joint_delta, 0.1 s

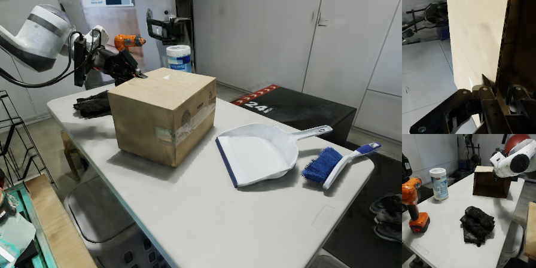R joints 14 -10 18 -143 -71 109 45, 482 49 198, 49 -77 -41, -14 39 -91, 18. Camera 144 -595 438, 56 63 -54, 73 -68 -3

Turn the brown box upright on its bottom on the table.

R474461461500482538439483
